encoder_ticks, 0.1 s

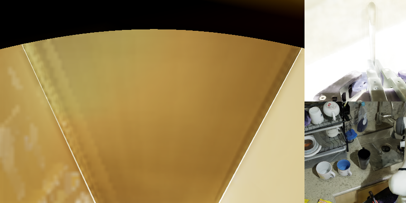R joints -39 58 -8 -95 3 140 -8, 387 -440 34, -22 9 -97, 63 78 -7, 7. Camera 531 805 1510, -12 -76 -64, -99 15 0
1601,2707,1959,969,2084,3643,1957,7

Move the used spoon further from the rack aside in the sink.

1594,2751,1963,1024,2080,3622,1943,0
